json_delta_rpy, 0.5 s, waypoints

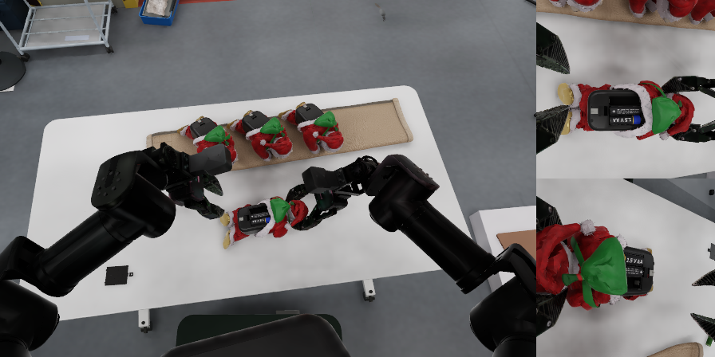R 434 -81 60, -12 63 -77, 98 20 1, 48. L 445 92 131, 4 -40 -92, -99 -14 1, 39. Camera 152 -10 922, 41 -2 -91, -1 -100 1

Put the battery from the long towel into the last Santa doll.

{"right": {"position": {"x": 0.0, "y": 0.0, "z": 0.1}, "grip": 0.05}, "left": {"position": {"x": 58.3, "y": 188.8, "z": -35.8}, "rotation": {"roll": 4.4, "pitch": 0.4, "yaw": 33.6}}}
